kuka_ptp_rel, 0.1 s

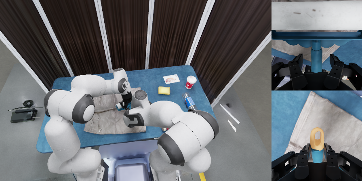R joints 16 -15 14 -165 10 160 125, 347 -72 131, 15 8 -99, -49 87 0, 30. L joints -1 17 -27 -125 -18 124 -91, 398 -42 120, -40 -22 -89, 50 -87 -1, 60. Camera -164 -46 1181, 56 -3 -83, -6 -100 0

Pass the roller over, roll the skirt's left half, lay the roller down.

R: PTP_REL {A1 0.04, A2 0.00, A3 0.00, A4 0.00, A5 0.00, A6 0.00, A7 0.06}
R: GRIP(0.2)
L: PTP_REL {A1 0.01, A2 0.01, A3 0.01, A4 0.05, A5 0.02, A6 0.00, A7 -0.02}
L: GRIP(60.0)
